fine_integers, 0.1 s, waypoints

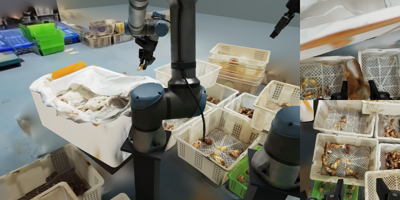R 499 -206 752, 13 33 -93, 93 -36 0, 50. L 525 447 504, -12 30 -95, 54 82 19, 33. Camera -580 16 979, 81 28 -52, 33 -94 0
49870,-20625,75229,-23893,-16456,-4399,4988,52547,44677,50352,-8000,-28068,-3789,3322

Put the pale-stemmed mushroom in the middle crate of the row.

49910,-20658,75132,-23956,-16593,-4278,4943,55295,40979,44586,-7924,-28162,-3658,3292
